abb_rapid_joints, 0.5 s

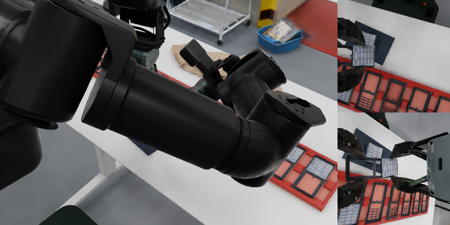R joints -54 -44 74 -88 -22 9 58, 405 -39 62, -18 68 -71, 97 26 0, 54. L joints -94 15 -105 -89 -79 -75 -12, 383 31 83, -1 0 -100, 95 32 -1, 47. Camera -182 -559 763, 55 49 -67, 67 -75 0
T_ROB_R: MoveAbsJ [-53.6,-44.0,74.4,-88.4,-22.2,8.8,58.3], vmax, fine, tool0;
T_ROB_R: g_MoveTo 53.7;
T_ROB_L: MoveAbsJ [-93.7,14.7,-105.2,-89.3,-78.8,-74.6,-12.1], vmax, fine, tool0;
T_ROB_L: g_MoveTo 46.5;

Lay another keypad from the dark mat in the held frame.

T_ROB_R: MoveAbsJ [-53.8,-43.6,74.6,-88.8,-22.2,9.5,58.0], vmax, fine, tool0;
T_ROB_R: g_MoveTo 39.6;
T_ROB_L: MoveAbsJ [-94.5,14.6,-105.9,-90.9,-84.3,-74.4,-6.3], vmax, fine, tool0;
T_ROB_L: g_MoveTo 42.2;
